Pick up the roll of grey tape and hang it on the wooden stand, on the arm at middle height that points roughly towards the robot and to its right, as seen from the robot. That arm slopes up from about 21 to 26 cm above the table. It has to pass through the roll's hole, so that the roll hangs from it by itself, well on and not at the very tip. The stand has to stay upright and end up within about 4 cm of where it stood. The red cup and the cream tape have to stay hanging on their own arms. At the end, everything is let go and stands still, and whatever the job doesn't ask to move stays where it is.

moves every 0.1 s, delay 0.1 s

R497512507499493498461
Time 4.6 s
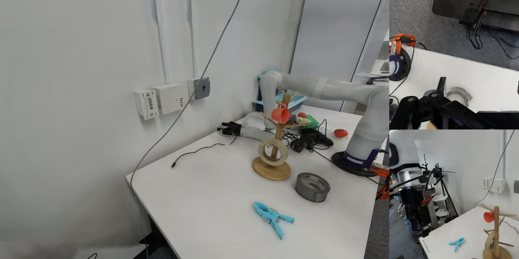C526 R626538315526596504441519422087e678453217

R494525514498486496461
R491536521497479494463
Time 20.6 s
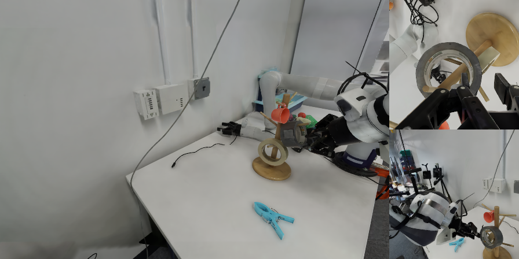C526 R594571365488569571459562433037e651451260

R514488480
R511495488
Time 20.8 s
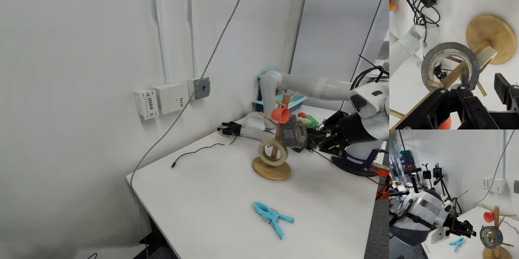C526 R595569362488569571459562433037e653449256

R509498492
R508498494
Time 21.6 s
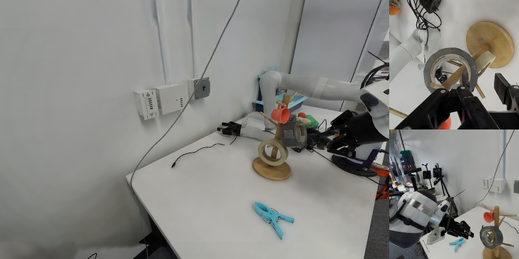C526 R598568360490569571460563434037e655449253

R498501501
R498501501
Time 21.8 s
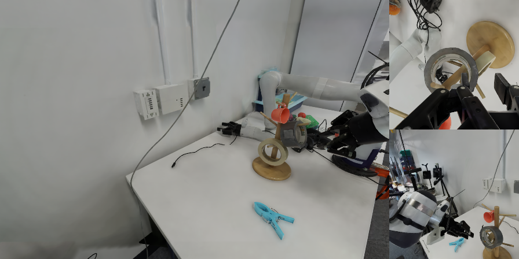C526 R598568360490569572460563434037e655449253

R499501501
R499501502
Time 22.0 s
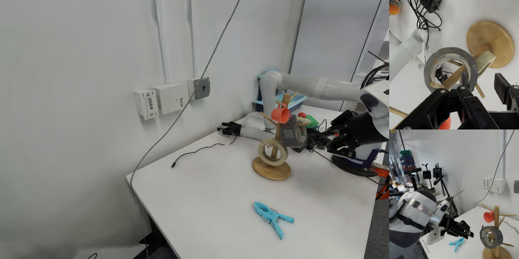C526 R598569360490569572460563434037e655449253

R499501502
R499501501
R499501501
R499501501
R499501501
R499501501
R499501501
R499501501
R498501501
R498501501
R498500502
R498500502
R499499501
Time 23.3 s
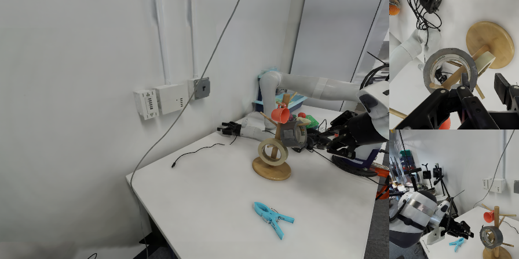C526 R598569360490569572460563434037e655449253

hold
hold
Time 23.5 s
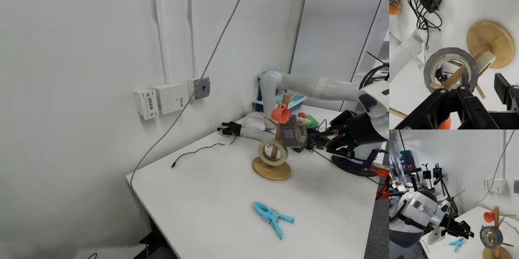C526 R598568360490569572460563434037e655449253

hold
hold
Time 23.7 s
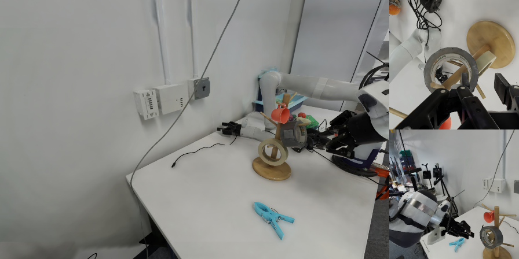C526 R598568360490569572460563434037e655449253

hold
hold
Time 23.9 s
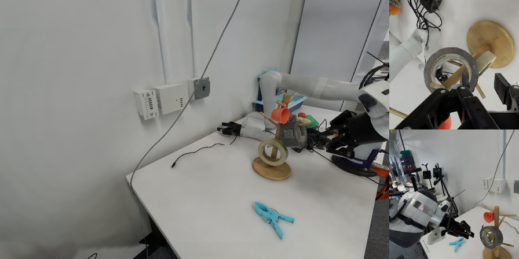C526 R598568360490569572460563434037e655449253

hold
hold
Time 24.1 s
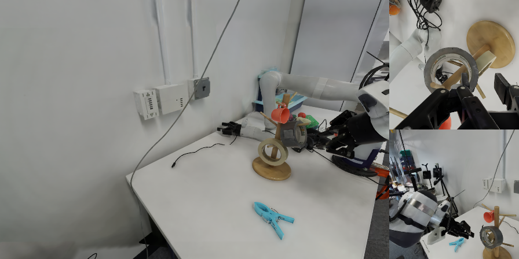C526 R598568360490569572459563434037e655449253

hold
hold
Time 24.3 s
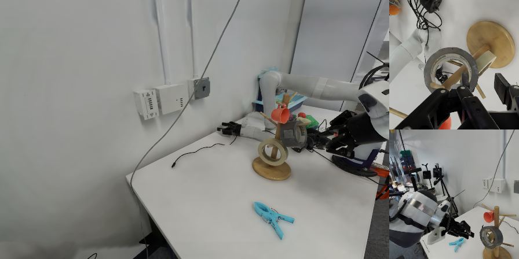C526 R598568360490569572459563434037e655449253

hold
hold
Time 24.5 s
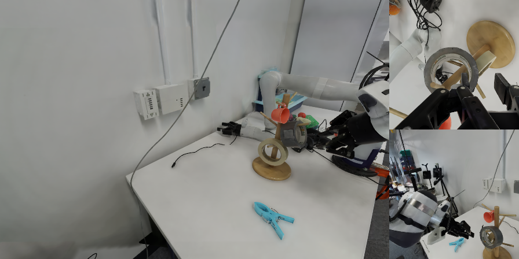C526 R598568360490569572459563434037e655449253

done
